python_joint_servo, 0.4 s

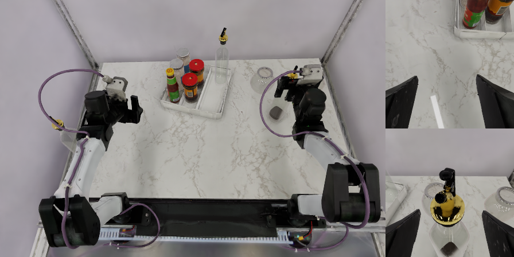R joints -1 76 38 36 0 0, 430 -303 237, 100 0 -2, 0 -100 0, 77. L joints 3 63 46 -12 17 8, 346 280 198, 85 -24 -46, -26 -97 3, 75. Camera -174 0 949, 49 6 -87, 2 -100 -5
right.servo_j([-0.009, 1.323, 0.669, 0.633, 0.007, -0.003])
right.gripper.move(0.077)
left.servo_j([0.056, 1.094, 0.800, -0.207, 0.294, 0.133])
left.gripper.move(0.075)

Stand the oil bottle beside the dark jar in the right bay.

right.servo_j([-0.007, 1.323, 0.669, 0.633, 0.007, -0.003])
right.gripper.move(0.076)
left.servo_j([0.202, 0.738, 0.619, -0.132, 0.240, 0.068])
left.gripper.move(0.076)
